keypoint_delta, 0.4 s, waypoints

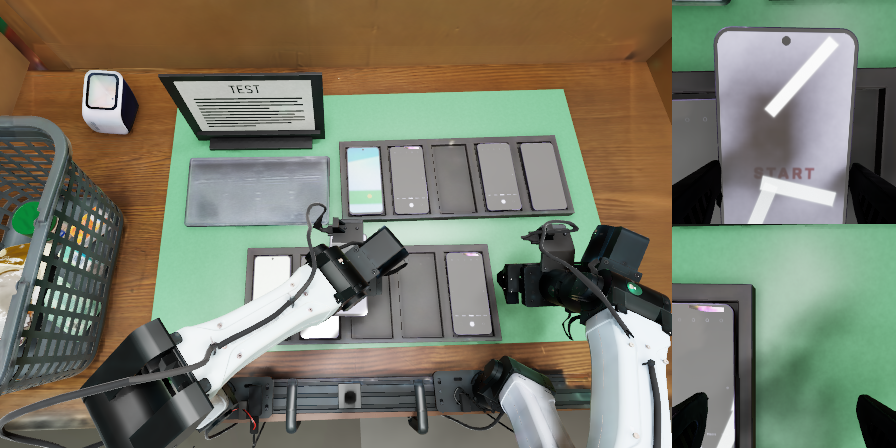R 352 696 139, -1 94 33, 100 1 3, 88. L 23 719 153, 5 95 30, 100 -4 -3, 75. Camera 791, 0 94 33, 100 0 0

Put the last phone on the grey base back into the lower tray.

R500500500495500500504500500 L531498473492494514516497508
